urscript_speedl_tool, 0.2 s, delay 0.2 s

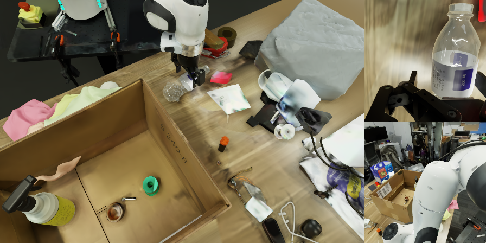R 17 705 538, -3 100 2, 67 4 -74, 84. Camera 739, 0 89 46, 100 0 0

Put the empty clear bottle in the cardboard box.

speedl(in_tool([0.001, 0.002, -0.002, 0.00, 0.00, 0.00]), a=5)
rq_move(12)
